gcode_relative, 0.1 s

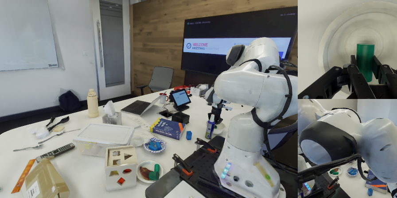R 329 -570 49, -1 4 -100, -94 34 2, 28. Camera -99 561 659, 68 -64 -34, -67 -74 3

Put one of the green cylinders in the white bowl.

G91 G1 X0.2 Y0.0 Z-1.9 A0.0 B0.0 C0.0 S0.3
